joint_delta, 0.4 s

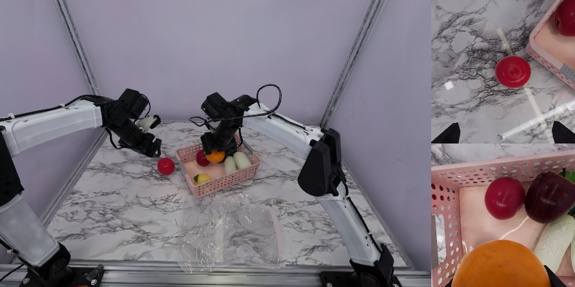R joints 47 138 139 -68 1 25, 379 4 138, 29 27 -92, 40 -91 -14, 66. L joints -24 96 81 -51 0 0, 361 233 155, 38 -18 -91, -42 -91 1, 86. Camera -174 3 648, 76 -1 -65, 1 -100 2

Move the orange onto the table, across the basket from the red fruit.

R501513513497504508496 L500500500500500500501
